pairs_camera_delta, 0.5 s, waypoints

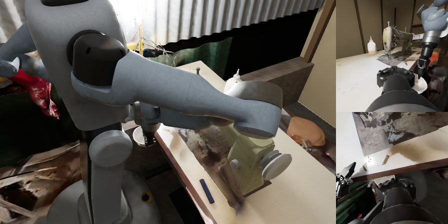R -88 138 1048, -13 52 84, 22 84 -49, 3. L -49 -18 1098, 88 45 -11, -40 61 -68, 0. Camera 754, 0 -74 -67

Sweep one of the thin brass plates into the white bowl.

R: position x=-3 y=-3 z=+5 rotation rx=-0.3 ry=+0.1 rz=+0.1 grip=-3 | L: position x=+0 y=+0 z=+0
